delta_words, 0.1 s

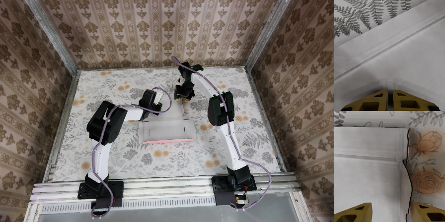R 91 897 624, -24 97 -1, 97 24 7, 32. L -43 920 602, 33 70 64, 89 0 -46, 0. Camera 935, 1 86 52, 100 -1 0

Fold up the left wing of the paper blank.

R right 4 down 3 away 3 tipaway 1 tipright 1 close 1 L left 6 down 25 near 16 tipnear 4 cw 1 tipleft 2
